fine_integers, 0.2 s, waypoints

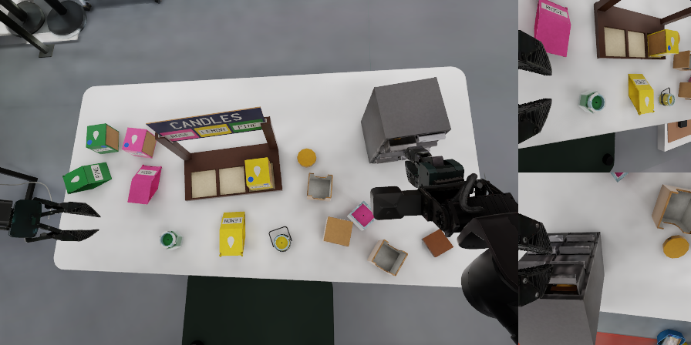R 506 -417 175, 57 7 -82, 81 11 57, 13. L 348 317 157, 2 -64 -77, -100 -4 0, 30. Camera 305 -201 861, 24 16 -96, 4 -99 -15
50563,-41738,17507,17590,20080,6280,1259,34784,31717,15732,18557,-17838,6747,2956

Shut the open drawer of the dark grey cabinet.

52106,-41376,17646,17535,20094,6355,1186,34736,31779,15664,18554,-17820,6730,3002
